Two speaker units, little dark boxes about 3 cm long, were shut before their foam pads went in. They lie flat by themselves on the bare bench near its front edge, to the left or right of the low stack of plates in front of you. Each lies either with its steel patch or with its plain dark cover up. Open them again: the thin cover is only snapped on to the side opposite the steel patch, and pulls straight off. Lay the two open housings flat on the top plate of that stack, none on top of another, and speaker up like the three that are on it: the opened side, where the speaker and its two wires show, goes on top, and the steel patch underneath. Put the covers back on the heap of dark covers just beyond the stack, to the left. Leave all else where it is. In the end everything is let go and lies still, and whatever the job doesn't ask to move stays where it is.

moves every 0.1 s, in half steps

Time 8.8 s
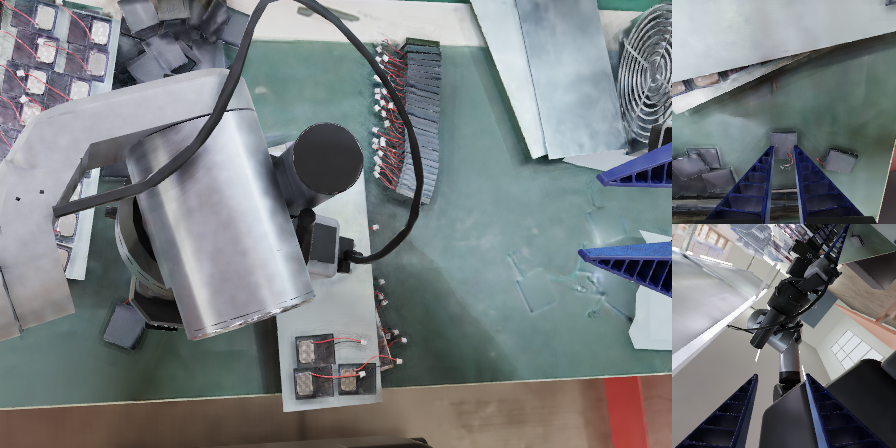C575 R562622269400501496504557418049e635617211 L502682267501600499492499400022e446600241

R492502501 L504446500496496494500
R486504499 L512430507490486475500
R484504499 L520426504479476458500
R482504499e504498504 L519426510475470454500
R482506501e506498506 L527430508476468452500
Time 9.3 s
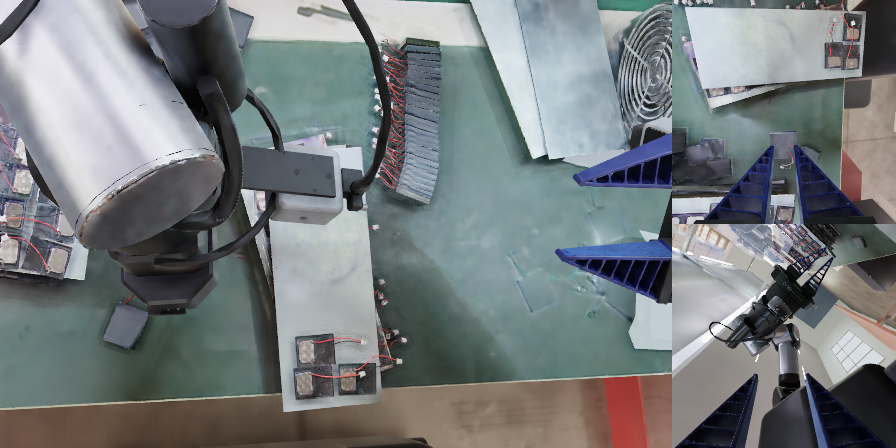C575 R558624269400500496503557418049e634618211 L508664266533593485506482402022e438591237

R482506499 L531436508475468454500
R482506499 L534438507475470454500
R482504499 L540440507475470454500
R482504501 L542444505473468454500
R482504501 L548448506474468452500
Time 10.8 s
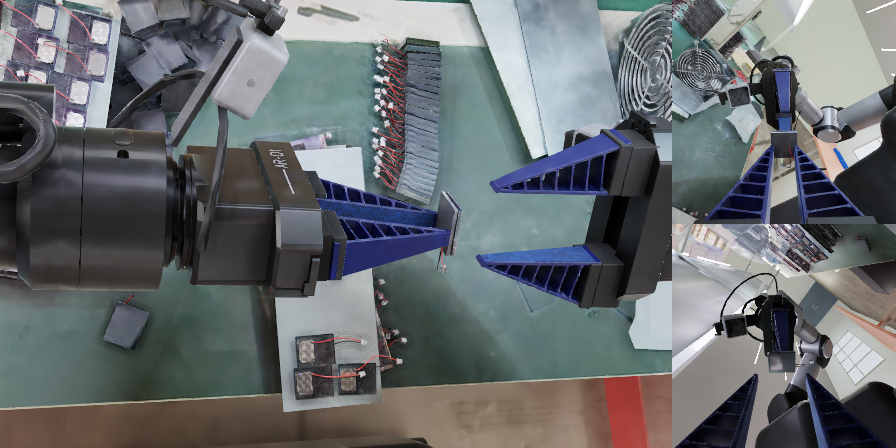C575 R547628268400501496504557418049e629620212 L542628268600501504503418442022e448611208

hold
hold
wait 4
R484496499500500502495
R468494496500500502495
R476494494
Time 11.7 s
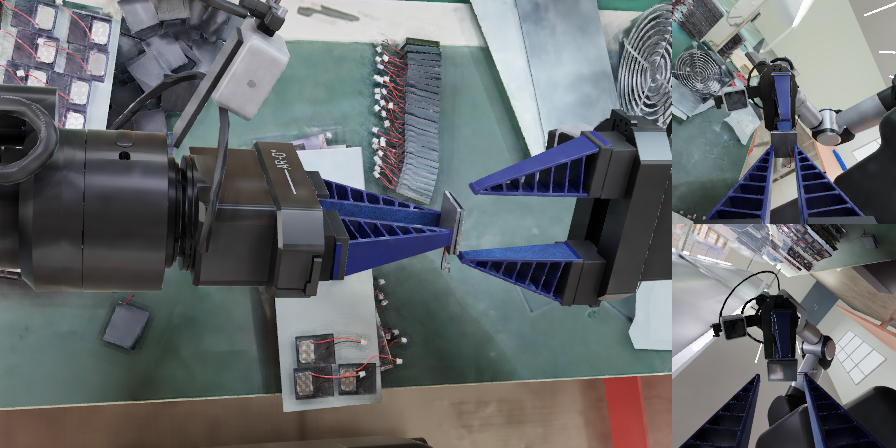C575 R543627268400500496503557418045e627621212 L543628268600500504502418442022e448611208

R486496497500498500494
R490500499500500498494
R492498499500500500495
R496498498
R498500498500500500488
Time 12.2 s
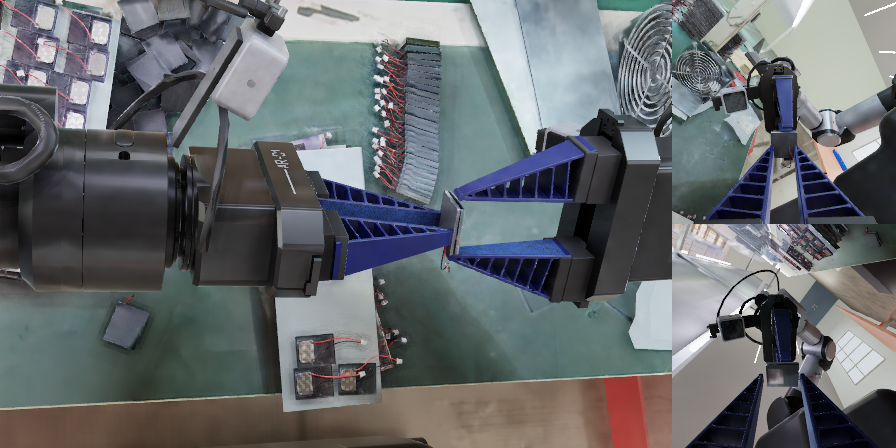C575 R541627268400500496504558418036e627621212 L542628268600500504502418442022e448611208

R500500500500500500494
R500500500500500500488
R500500500500500500488
R500500500500500500488
R500500500500500500488
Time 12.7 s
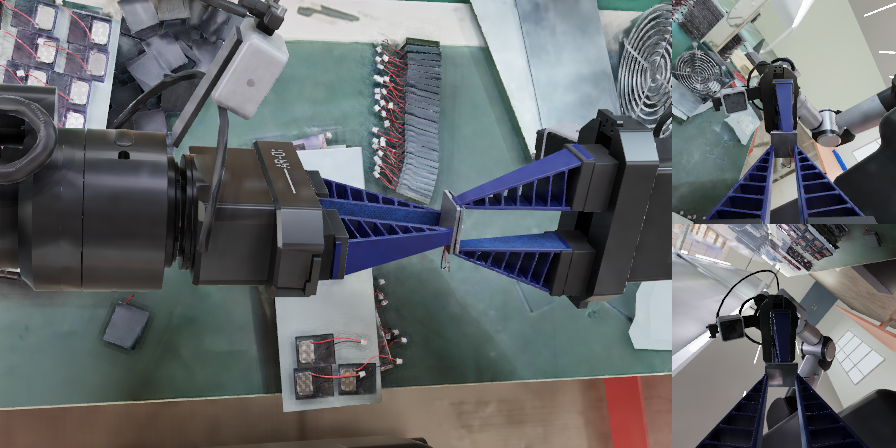C575 R541627268400500496504558418028e627621212 L542628268600500504502418442022e448611208

R500500500500500500494
R500500500500500500494
R504500500500500500494
R506500500500500500504
R510500501
R514500501
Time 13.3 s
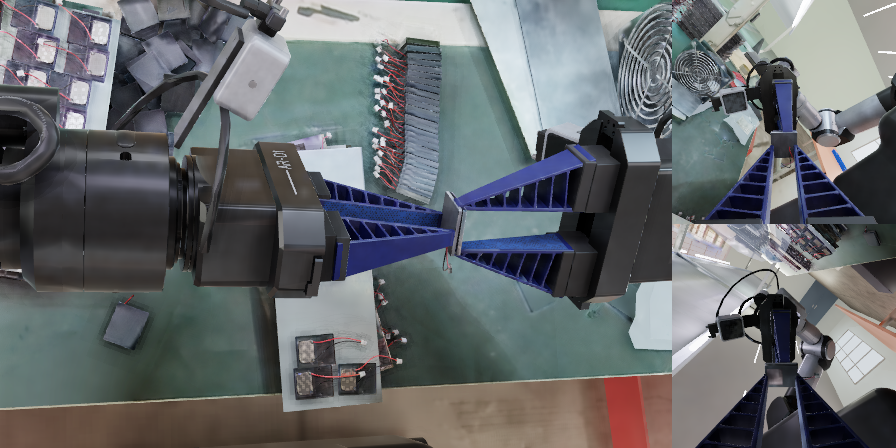C575 R542627267400500495504557418028e627621212 L543628268600500504502418443022e449611208

R518500501e518494503
R522500504e518492501 L496502502
R522502506 L494504504
R520502506 L496504504
R516502501
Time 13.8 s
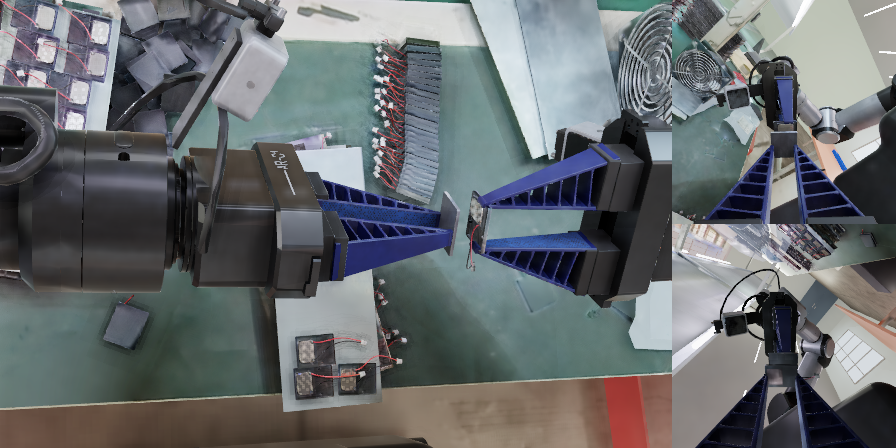C575 R546627268400500495504558418028e630620212 L542628268600500504502418443022e449611208

R516502501
R510502501
R506502500
hold
hold
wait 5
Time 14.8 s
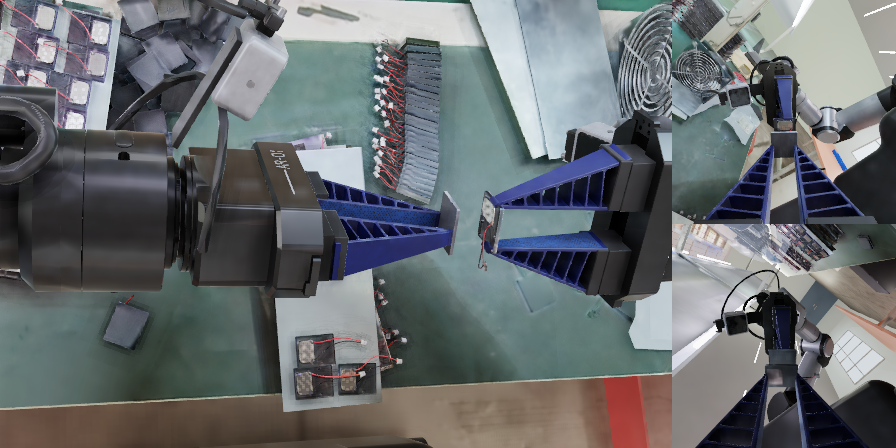C575 R547627268400500496504558418028e630620212 L542628268600500504502418442022e448611210

L489508517505502512500
L477516536508506527500
L461524561513510541500
L450534572516514549500
L442542572518514554500
